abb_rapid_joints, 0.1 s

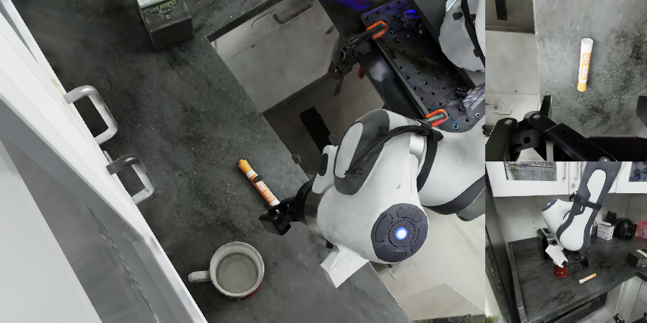R joints 52 20 -30 -135 -28 142 126, 474 105 137, 7 -44 -90, 99 15 0, 88. Camera 652 271 1056, -14 -26 -95, -88 47 0
MoveAbsJ [51.8,20.2,-29.8,-134.5,-27.9,142.0,126.3], vmax, fine, tool0;
g_MoveTo 88.0;

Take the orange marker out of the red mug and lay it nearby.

MoveAbsJ [51.8,20.7,-29.8,-134.2,-28.1,142.1,126.6], vmax, fine, tool0;
